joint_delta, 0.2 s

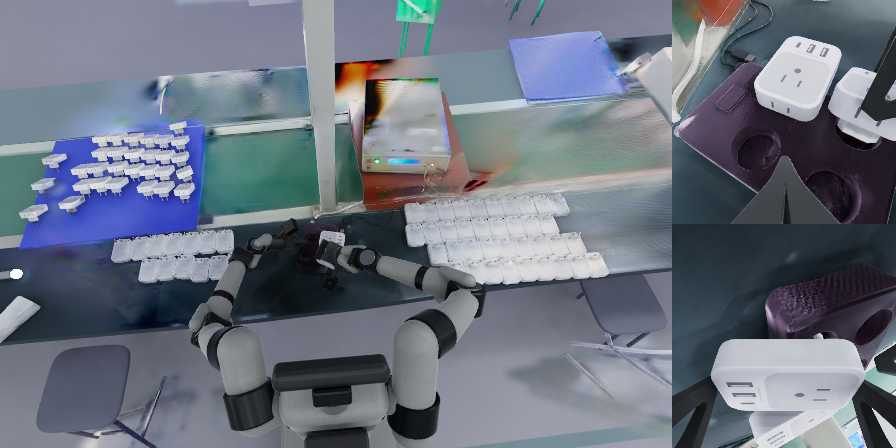R joints -46 37 -70 -97 -56 -2 -42, 489 -19 63, 43 28 -86, 31 85 43, 89. L joints -27 26 -29 -67 12 -3 -60, 555 72 62, 19 -84 -50, -98 -22 -1, 0. Camera -138 -11 1255, 54 -2 -84, -7 -100 -2

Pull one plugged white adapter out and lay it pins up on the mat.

R505489500514489498506501 L501492507514500496493500
